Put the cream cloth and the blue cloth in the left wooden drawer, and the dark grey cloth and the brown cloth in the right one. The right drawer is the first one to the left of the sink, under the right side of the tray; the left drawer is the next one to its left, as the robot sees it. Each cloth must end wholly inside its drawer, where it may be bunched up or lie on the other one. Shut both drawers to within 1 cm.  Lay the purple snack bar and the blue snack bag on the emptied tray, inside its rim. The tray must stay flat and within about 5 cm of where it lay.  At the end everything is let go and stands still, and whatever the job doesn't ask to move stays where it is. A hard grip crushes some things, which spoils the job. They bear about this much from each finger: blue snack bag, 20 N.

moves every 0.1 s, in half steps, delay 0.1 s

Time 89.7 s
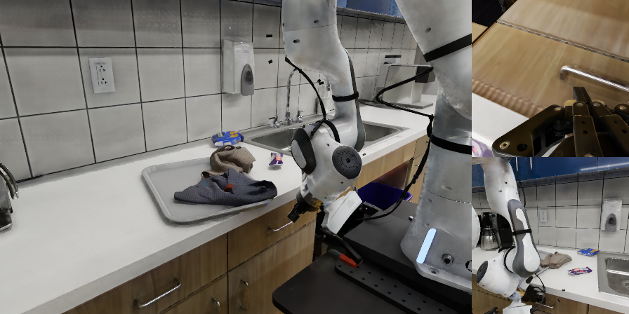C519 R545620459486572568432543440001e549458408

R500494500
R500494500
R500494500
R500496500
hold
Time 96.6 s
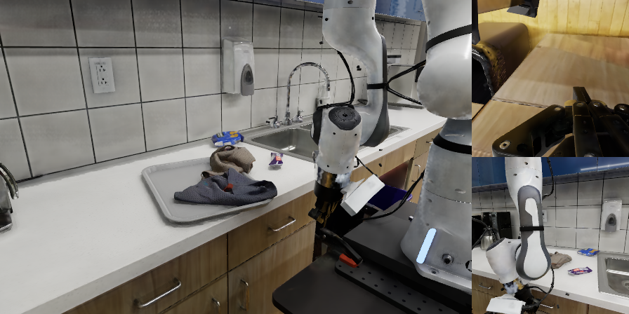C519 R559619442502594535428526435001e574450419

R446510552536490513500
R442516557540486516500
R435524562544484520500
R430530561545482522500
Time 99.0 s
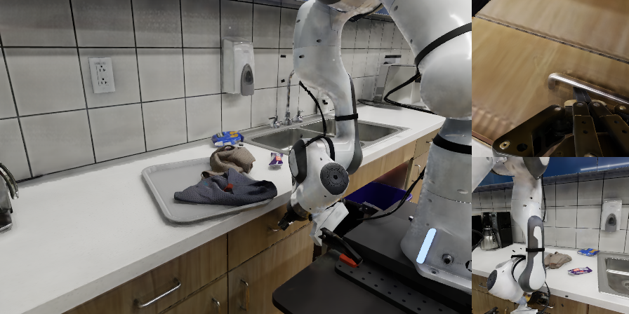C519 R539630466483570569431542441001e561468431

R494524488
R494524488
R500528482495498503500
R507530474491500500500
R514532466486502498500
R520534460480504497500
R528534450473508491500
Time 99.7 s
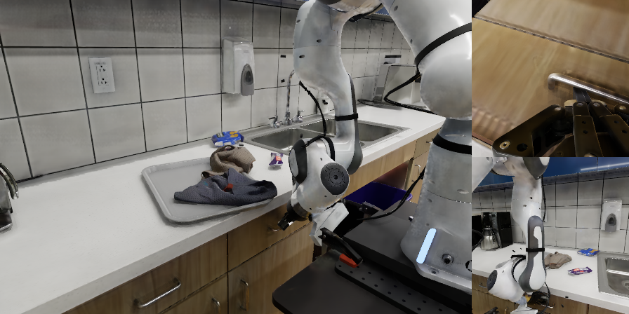C519 R539630466483571569431541441001e561468431

R536534439467510488500
R548534423457514482500
R560532411451516478500
R570528396448514477500
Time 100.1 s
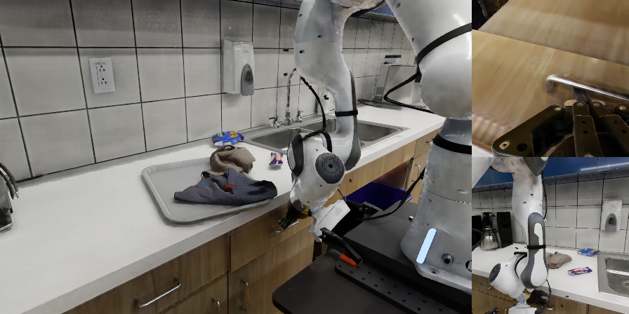C519 R542631463489578561429537440000e562465430

R577526388450512481500
R569524402459508485500
R572518400459508490500
R578514393455508492500
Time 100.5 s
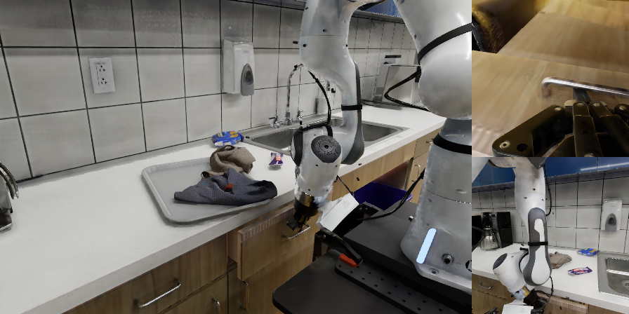C519 R549632454498589545427529438001e566463430

R568514404461506493500
R570508404460504496500e545502526
R571504405462502500500e558502531
R566500414467500501500
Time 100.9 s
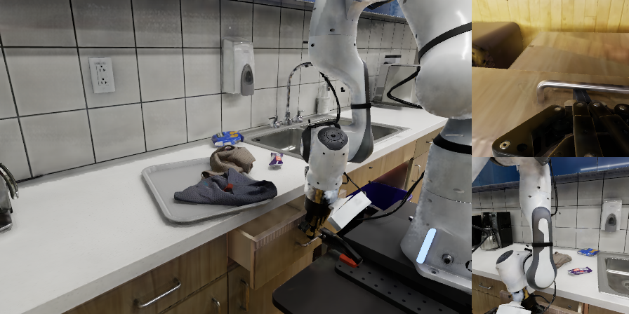C519 R556632444500596529425519437001e570462432

R559498422473500500500
R550498431480498497500
R541498436485498497500
R528498450487498497500e523498506
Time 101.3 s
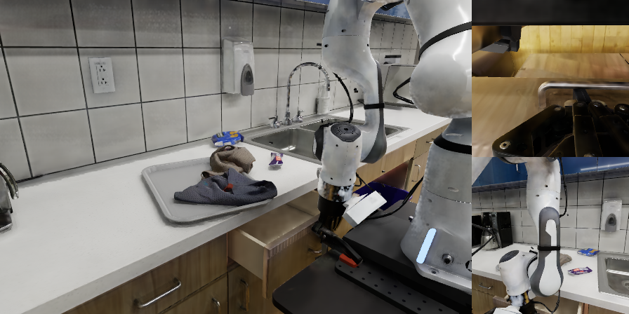C519 R563632437500598518424512436001e577462435

R524498454490498498500e521498505
R518476461492498497500
R512454471495498496500
R513430473503498492500
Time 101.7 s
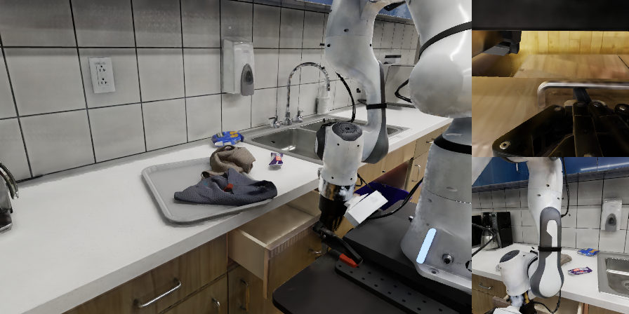C519 R563632436499598517425511435001e579461435

R514410479508498489500
R513422486511498490500
R505440493509498495500
R504462495505498497500e508464458
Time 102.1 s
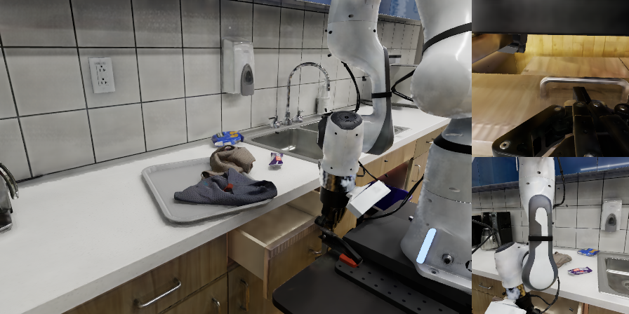C519 R564624434503598519425515435001e578455428

R511478495
R513488495
R512492496
R510492497
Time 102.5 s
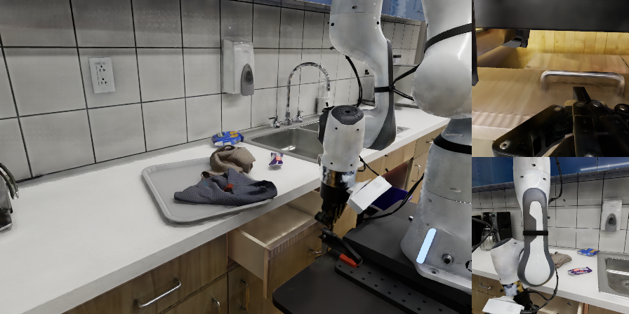C519 R564621434503598520426516435001e578451424

R507494501
R503494501
hold
hold
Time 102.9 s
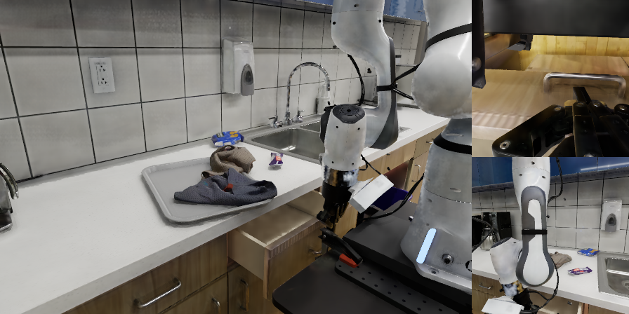C519 R565620433504598521426517435001e579451423

hold
hold
hold
R500478500502502495540
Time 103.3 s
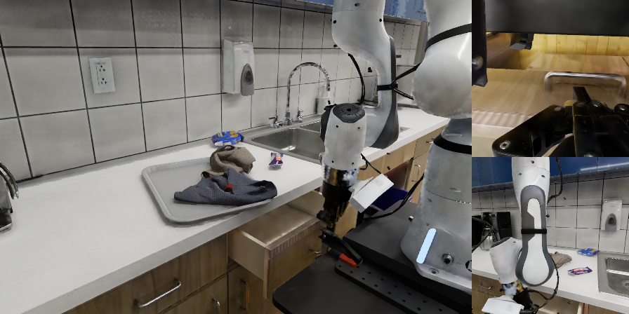C519 R565620434504598521426517435001e579450422

R502452499503502489540
R500430500506500486540
R494412501508498485540
R488414504509498486540
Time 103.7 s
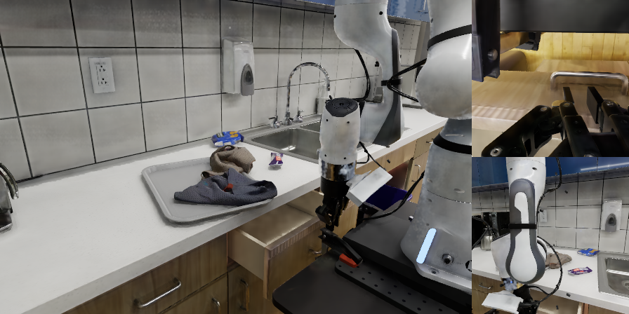C519 R566615434511597520426521437027e579446416

R489422505506498486540
R495432507504500487540
R502440513504500482539
R502444517503500480530
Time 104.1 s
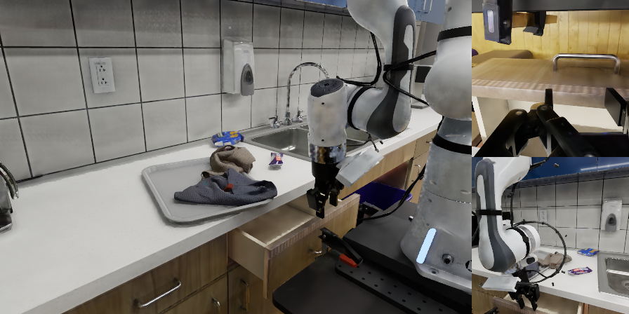C519 R562605435515597521426525437058e583439403

R498446519500500478521
R484446526497500477512
R474446532493502474500
R457438543492502475500
